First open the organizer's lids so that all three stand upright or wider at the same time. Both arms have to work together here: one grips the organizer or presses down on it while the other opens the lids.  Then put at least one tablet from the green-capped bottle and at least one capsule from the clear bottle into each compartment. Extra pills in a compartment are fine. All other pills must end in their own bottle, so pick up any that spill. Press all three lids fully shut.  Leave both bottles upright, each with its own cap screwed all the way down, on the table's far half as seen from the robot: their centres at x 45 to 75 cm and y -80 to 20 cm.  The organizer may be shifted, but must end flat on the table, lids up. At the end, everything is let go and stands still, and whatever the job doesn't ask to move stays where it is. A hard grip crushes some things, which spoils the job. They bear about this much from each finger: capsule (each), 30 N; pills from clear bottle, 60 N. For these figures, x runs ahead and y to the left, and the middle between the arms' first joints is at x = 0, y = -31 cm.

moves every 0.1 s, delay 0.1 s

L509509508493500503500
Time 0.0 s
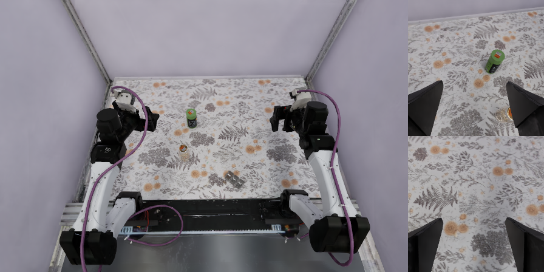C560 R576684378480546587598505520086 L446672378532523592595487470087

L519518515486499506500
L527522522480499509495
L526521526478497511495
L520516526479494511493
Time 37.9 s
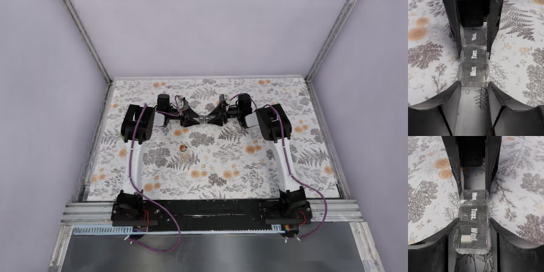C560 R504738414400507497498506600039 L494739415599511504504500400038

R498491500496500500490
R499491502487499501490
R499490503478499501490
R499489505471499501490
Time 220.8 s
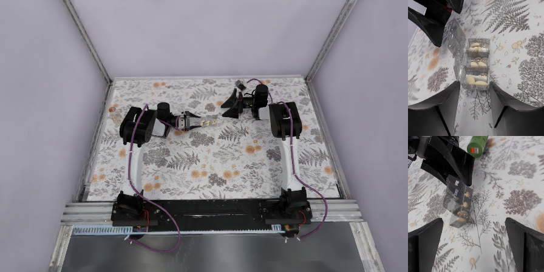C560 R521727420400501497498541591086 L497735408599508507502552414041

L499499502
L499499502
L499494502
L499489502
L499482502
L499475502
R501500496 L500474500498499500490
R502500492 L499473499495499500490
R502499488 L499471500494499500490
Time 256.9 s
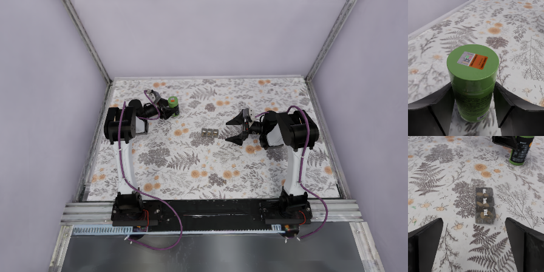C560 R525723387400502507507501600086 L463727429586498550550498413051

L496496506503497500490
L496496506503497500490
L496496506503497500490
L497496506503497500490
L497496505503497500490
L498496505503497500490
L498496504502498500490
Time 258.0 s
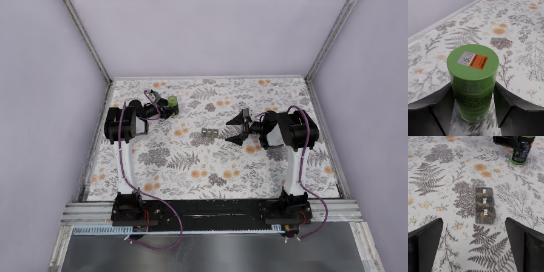C560 R525723387400502507507501600086 L462727430585497553553499415051

L500496500
L501496500
L501496500
L500496500
L500496500
L501496500
L501497500
L501497500501501500514
L500497500501501500508
L500497500501501500508
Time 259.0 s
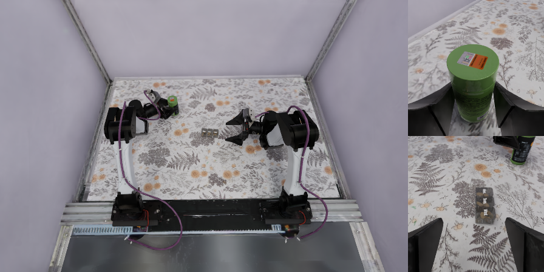C560 R525723387400502507507501600086 L462727430585497553553499415055

hold
hold
hold
hold
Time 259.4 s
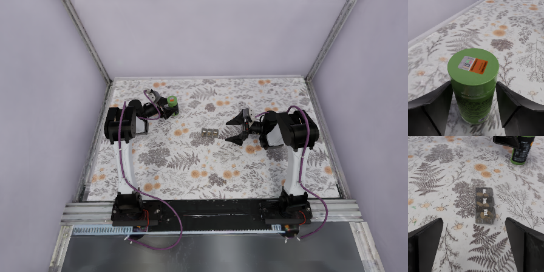C560 R525723387400502507507501600086 L462726430585496553553501415059

L501500500499500500523
L500500500499500500523
L500500500500500500517
hold
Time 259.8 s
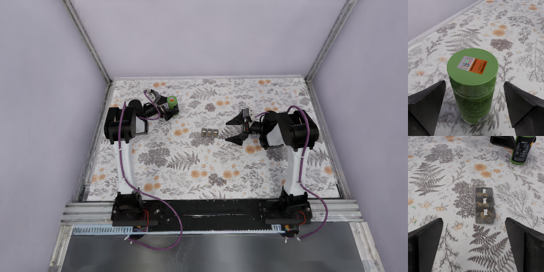C560 R525723387400502507507501600086 L462726430585496552552501415081

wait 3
L490498495
L480496490499499500500
L472488485
L465479481
L470462482
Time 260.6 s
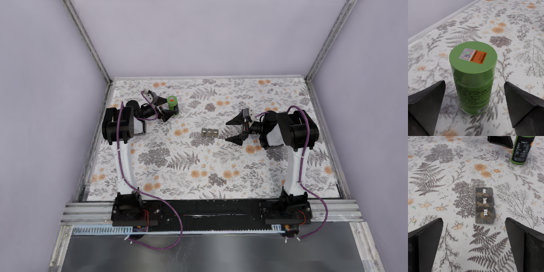C560 R525723387400502507507501600086 L458725428585497553553500415081

L478452484
L490465487
L496485489496501499500
L498507491493501498500
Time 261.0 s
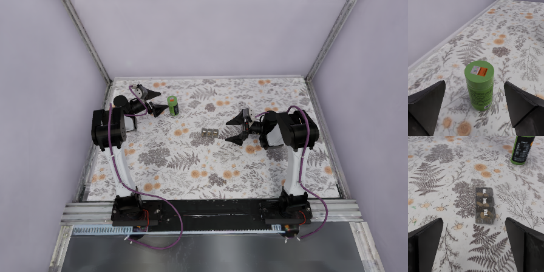C560 R525723387400502507507501600086 L451709425585494552552508415081

L498518492490500498500
L497517493491499498500
L497517494492499498500
L497513496493499498500
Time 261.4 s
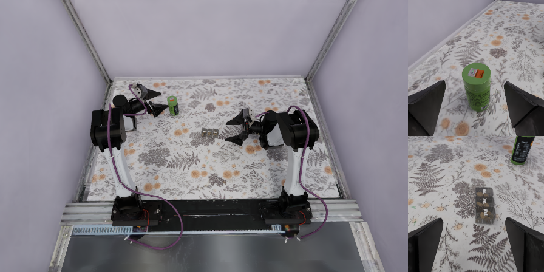C560 R525723387400502507507501600086 L452709424586495551552505414081

L497508499496499499500
L498506500
L500505500
L500504500
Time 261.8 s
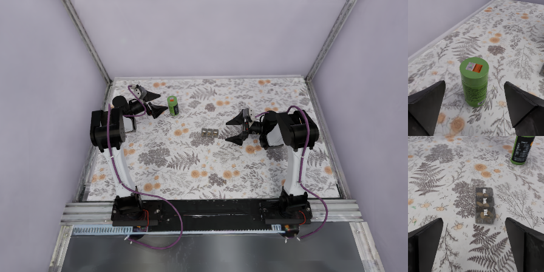C560 R525723387400502507507501600086 L451711423585496552552501415081

L500504500
L500503500
L500503500
hold
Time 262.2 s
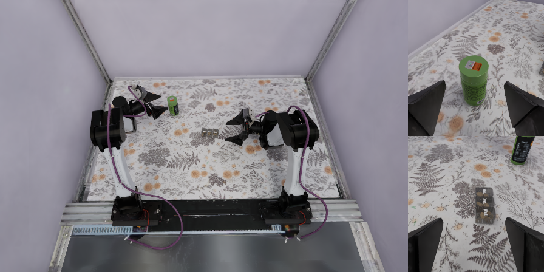C560 R525723387400502507507501600086 L451712423585497552552500415081

hold
hold
hold
hold
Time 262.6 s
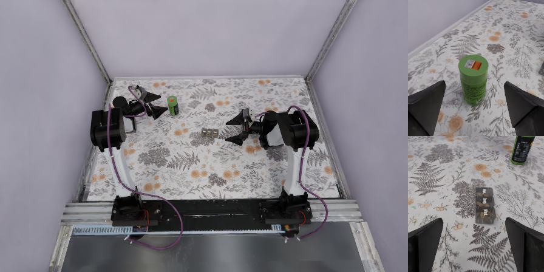C560 R525723387400502507507501600086 L451712423585497552552500415081

hold
hold
hold
hold
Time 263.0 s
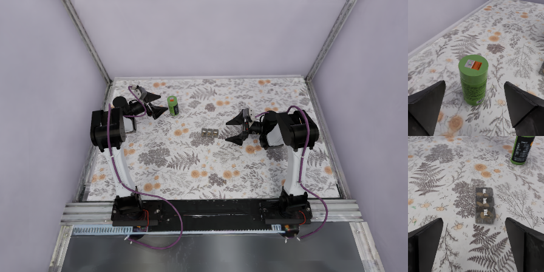C560 R525723387400502507507501600086 L451712423585497552552500415081

hold
hold
hold
hold
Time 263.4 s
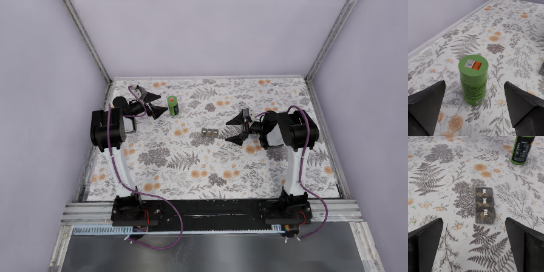C560 R525723387400502507507501600086 L451712423585497552552500415081

done
